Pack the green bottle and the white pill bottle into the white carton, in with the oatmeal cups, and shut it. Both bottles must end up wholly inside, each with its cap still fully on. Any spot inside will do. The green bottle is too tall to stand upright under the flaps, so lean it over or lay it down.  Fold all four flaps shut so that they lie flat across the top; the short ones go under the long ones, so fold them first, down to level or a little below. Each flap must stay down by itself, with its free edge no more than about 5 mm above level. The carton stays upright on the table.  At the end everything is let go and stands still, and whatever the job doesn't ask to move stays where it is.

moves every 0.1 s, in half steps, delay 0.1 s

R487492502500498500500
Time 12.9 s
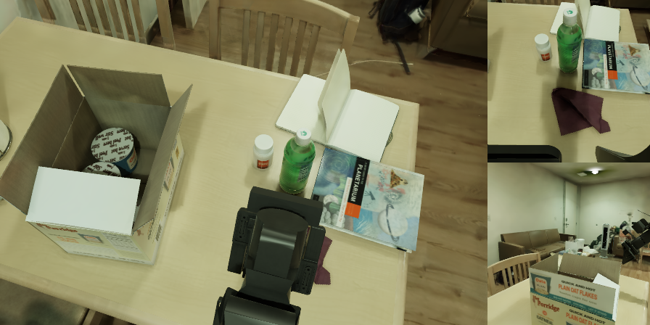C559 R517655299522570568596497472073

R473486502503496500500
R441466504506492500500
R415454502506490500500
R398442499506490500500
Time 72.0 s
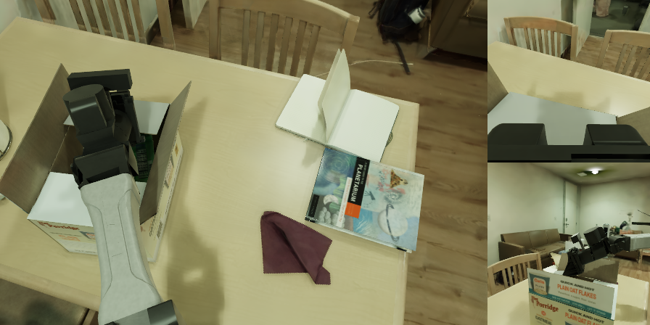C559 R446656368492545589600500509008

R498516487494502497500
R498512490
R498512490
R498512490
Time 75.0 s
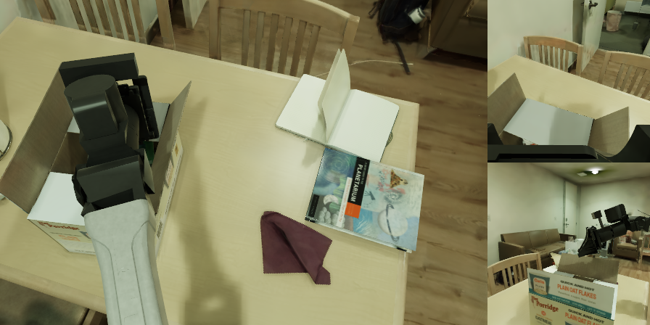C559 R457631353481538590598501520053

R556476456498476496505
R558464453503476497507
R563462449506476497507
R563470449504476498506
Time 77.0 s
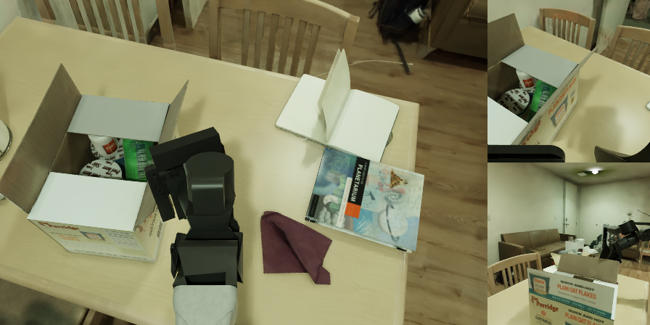C559 R475646331466543584593500538070

R436462538500504497500
R450484532496506499500
R443504531490506499500
R438514530489506497500
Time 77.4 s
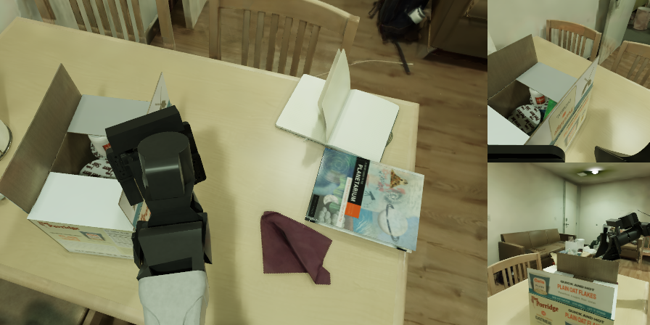C559 R465639335466542584592498538070

R450514529490506499500
R443526528491504497500
R443538528490504499500
R455532529491504497500
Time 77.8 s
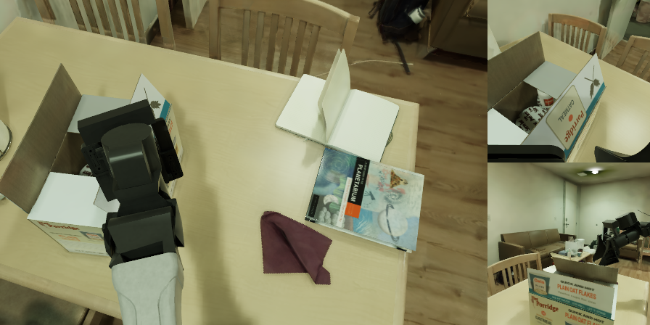C559 R456641337467546582592499538070

R454544528493502496500
R462544525496504496500
R465540525497504497500
R469542526498500496500
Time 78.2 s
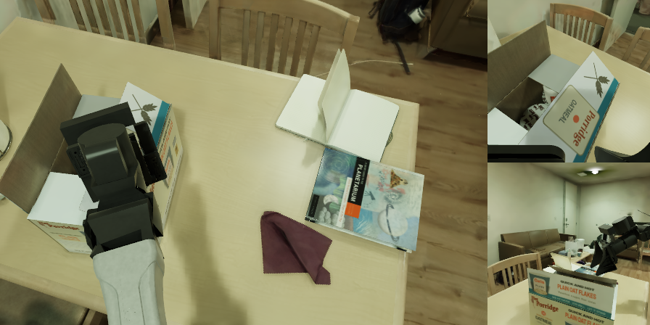C559 R449648338468551580593498538070

R475542526501500496500
R481540529503498494500
R482538527504498496500
R485538524
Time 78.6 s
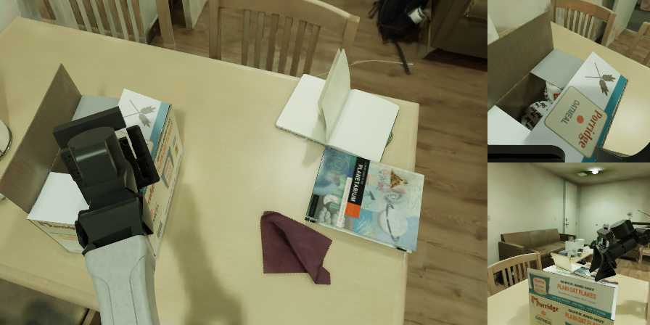C559 R447651338469552580592497538070

R488542521
R488542521
R489542520
R491544521
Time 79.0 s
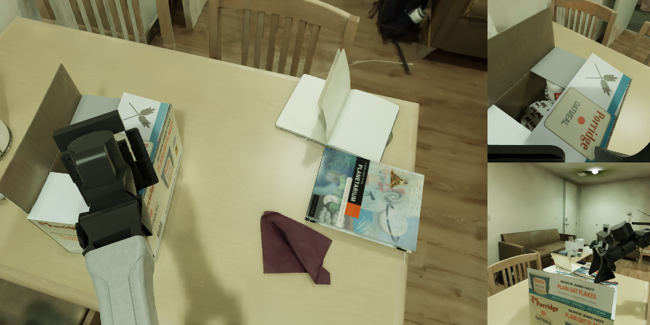C559 R446654339469552580592497538070

R491540521
R492534520
R492530520
R492526520
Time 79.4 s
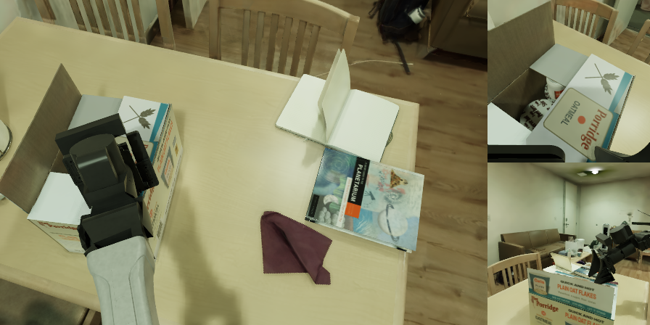C559 R446656339469552580592497538070

R491526519
R492526517
R495524514
R497514509
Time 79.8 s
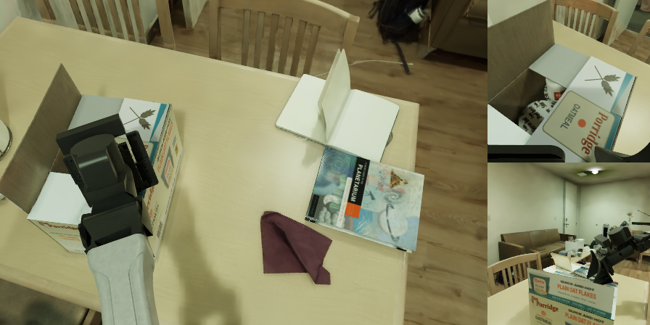C559 R445659340469552580592496538070

R499502504
R500502503
hold
hold
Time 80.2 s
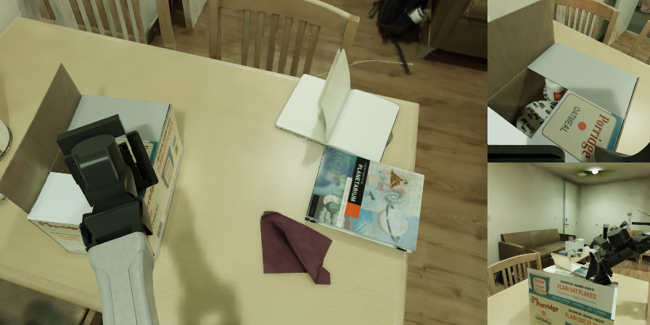C559 R445659341469551580592495539070

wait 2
R497492489
R494480480500498500500
R485454455503496506500
R473428430504494510500
R457416415506490511500
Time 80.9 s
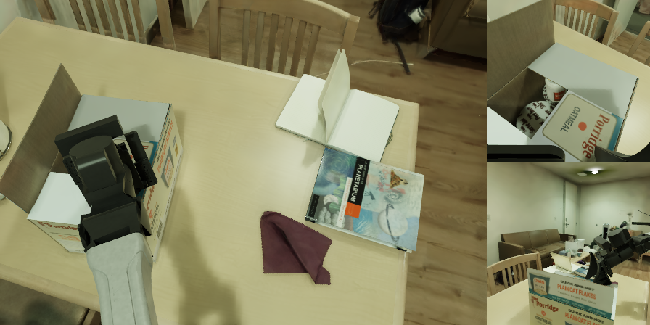C559 R443658339469551580592494540070

R449406412507490513500
R453414425506494514500
R452438429503496511500
R450458433500498508500
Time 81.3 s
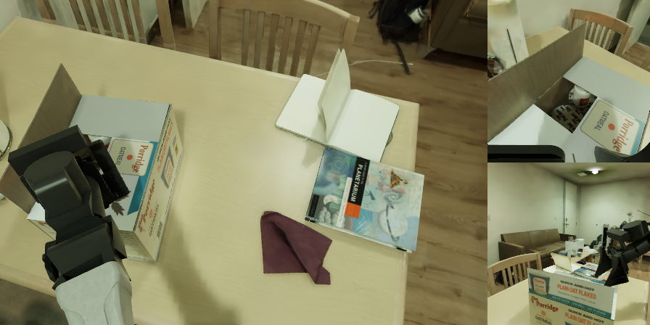C559 R432647329460545580588496547070

R449464437499498507500
R446462438499496507500
R448456439500498508500
R451448444503498508500
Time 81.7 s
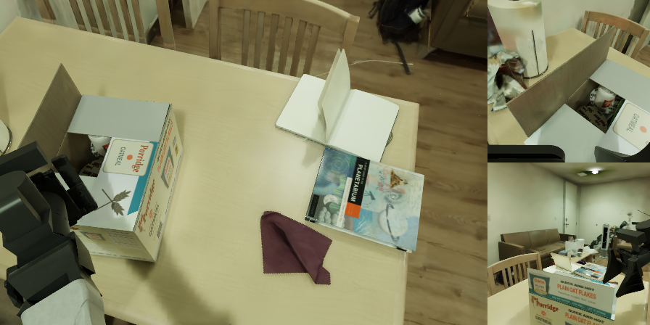C559 R420648320456546577585496552070

R443446470506500511500
R436442494506502511500
R447444512507506513500
R453460538504506510500
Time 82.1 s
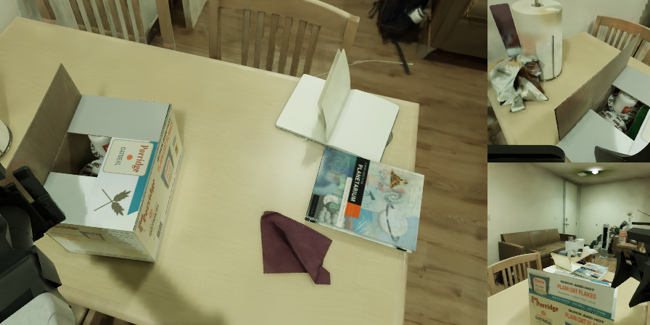C559 R410644317452544576584496555070

R460476553500506508500
R480474575500506508500
R505472582499506507500
R548468557496504504500
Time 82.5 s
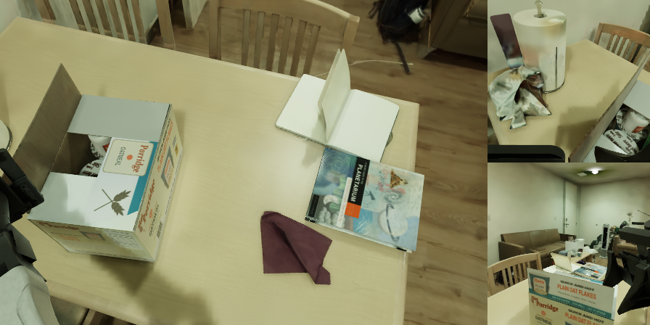C559 R401644325452542577584496554070

R579464536494502503500
R595470508493498499500
R593470489493494496500
R597476482494492492500
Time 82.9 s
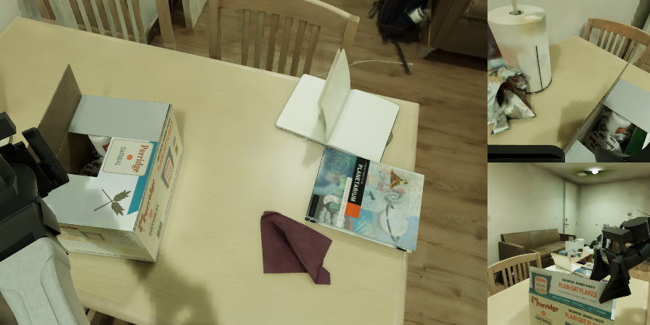C559 R412646334456546577586497551071

R604482484494492489500
R599498489494496489500
R589514491494498492500
R558508486496498496500
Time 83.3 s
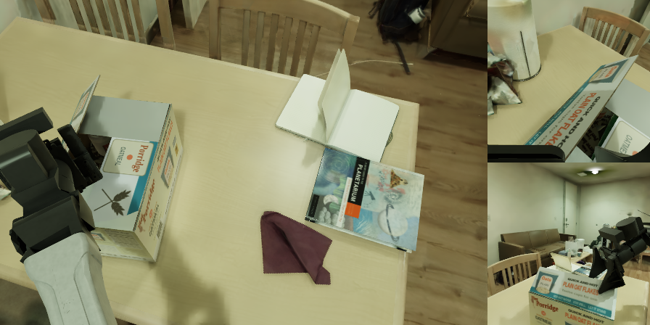C559 R426650335459551575586493551071

R542506488494498500500
R532496495499500504500
R532494498500502506500
R533498501499504507500
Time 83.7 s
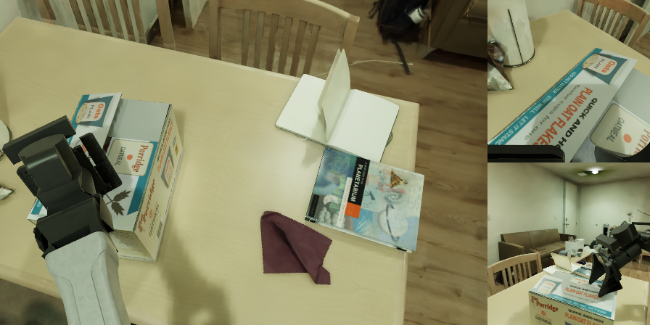C559 R430657334461556573586494551071

R526490502502504510500
R518484504504504510500
R520490502503506508500
R520490502502506507500
